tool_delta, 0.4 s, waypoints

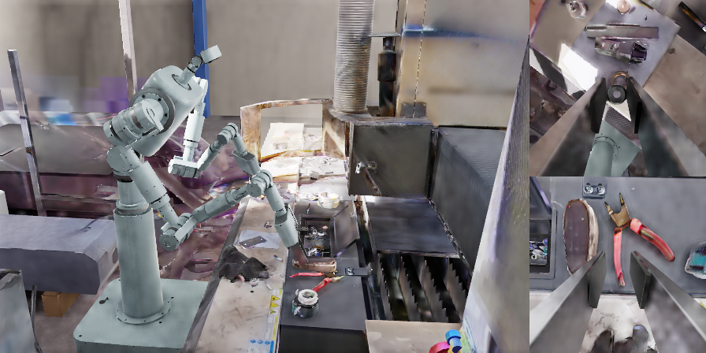R 125 786 1373, 42 91 -3, -8 0 -100, 30. L -35 775 2008, 34 92 21, 52 0 -85, 25. Camera 844, 0 34 94, 100 0 0

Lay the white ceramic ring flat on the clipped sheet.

R500500500500500500499 L528455527519501456487
